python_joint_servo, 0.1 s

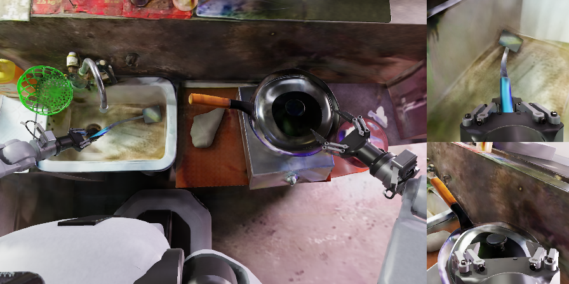R joints -136 30 102 91 50 3 -66, 349 -542 439, 73 46 -50, 63 -74 23, 81. L joints 10 -28 80 -87 -51 -11 6, 405 200 58, 40 -60 -70, -85 -52 -4, 20. Camera 151 -194 1113, 20 -6 -98, -2 -100 6
right.servo_j([-2.372, 0.529, 1.789, 1.592, 0.864, 0.056, -1.150])
right.gripper.move(0.081)
left.servo_j([0.177, -0.483, 1.401, -1.516, -0.882, -0.188, 0.096])
left.gripper.move(0.020)

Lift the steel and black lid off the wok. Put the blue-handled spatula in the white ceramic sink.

right.gripper.move(0.082)
left.gripper.move(0.000)
